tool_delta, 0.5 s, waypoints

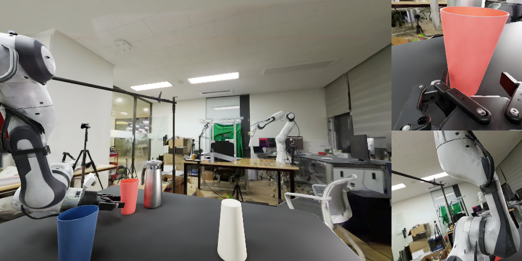R -344 283 693, 77 27 58, 61 -1 -79, 87. Camera 340, 0 -8 100, 100 -1 0

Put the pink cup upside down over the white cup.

R493491539501500500500
